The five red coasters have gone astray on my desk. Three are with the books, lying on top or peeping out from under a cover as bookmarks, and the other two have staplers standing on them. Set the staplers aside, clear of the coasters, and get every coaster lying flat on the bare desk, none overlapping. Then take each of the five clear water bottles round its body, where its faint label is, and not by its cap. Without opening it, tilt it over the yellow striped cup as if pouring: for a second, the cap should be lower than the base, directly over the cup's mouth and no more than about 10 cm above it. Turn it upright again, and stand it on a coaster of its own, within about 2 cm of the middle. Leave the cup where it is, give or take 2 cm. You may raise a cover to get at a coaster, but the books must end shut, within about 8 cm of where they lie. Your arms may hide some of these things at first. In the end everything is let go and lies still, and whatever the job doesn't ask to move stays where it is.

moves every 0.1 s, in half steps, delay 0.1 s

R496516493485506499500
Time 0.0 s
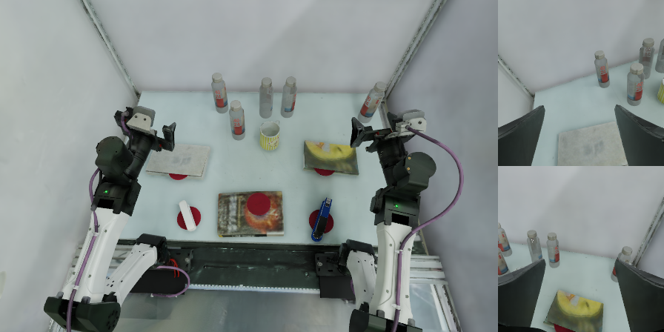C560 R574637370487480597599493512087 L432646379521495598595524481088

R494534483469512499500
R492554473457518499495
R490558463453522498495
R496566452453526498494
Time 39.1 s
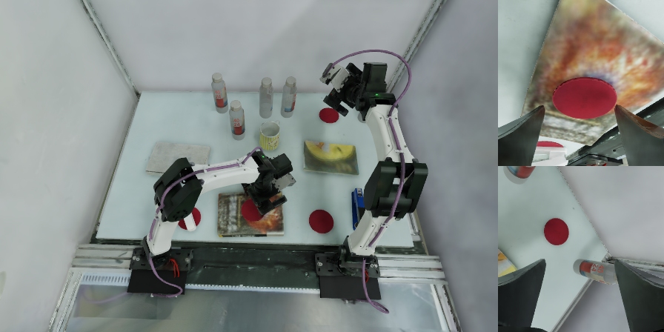C560 R575675427474553581555439558086 L499729346506600505551501414088

L479502480
L486488485503502493500
L495478489506502489500
L493480487504502491500
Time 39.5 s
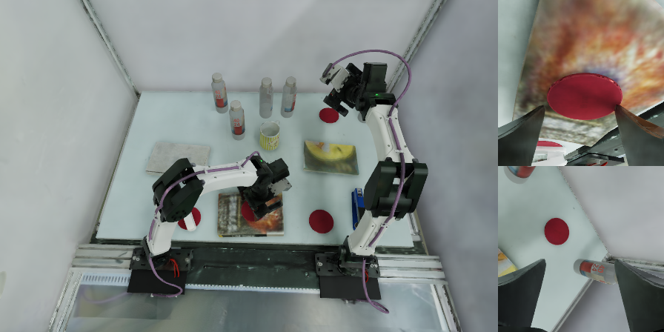C560 R575675427474553581555439558086 L495732343503600503551501414088

L493482485504502491500
L495484489504502491500
L498484492504502491500
L503482495504500491500
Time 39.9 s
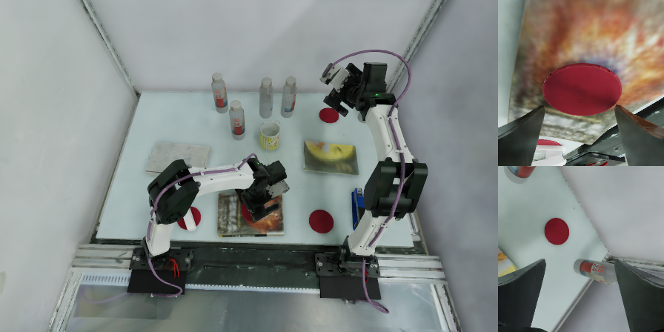C560 R575675427474553581555439558086 L493732341503600503550501414088

L504482499504500491500
L503482497505500493500
L502482498503500493500
L504482499503500493500
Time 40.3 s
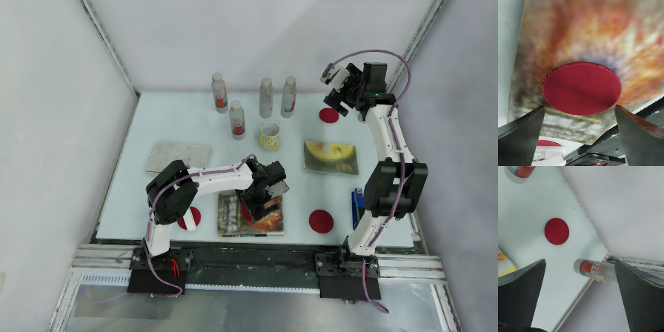C560 R575675427474553581555439558086 L494731341505600504550501413088

L504490499
hold
L498506498
L498504498
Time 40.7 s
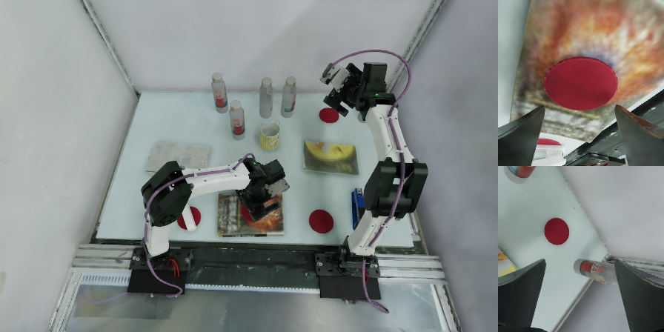C560 R575675427474553581555439558086 L494730341507600505550501413088

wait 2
L500510500
L500516498
L500522498
L500524498
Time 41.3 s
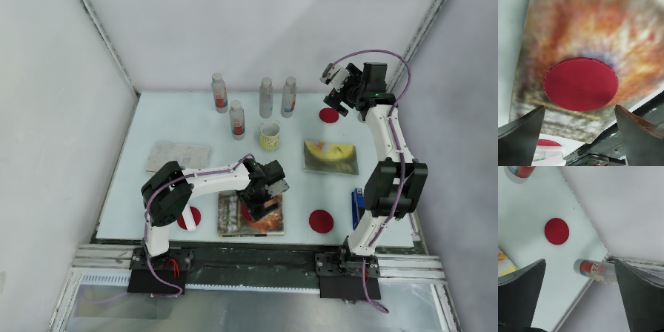C560 R575675427474553581555439558086 L494730341508600505550501413088

L502526500
L502528500
L502526498
L502522498
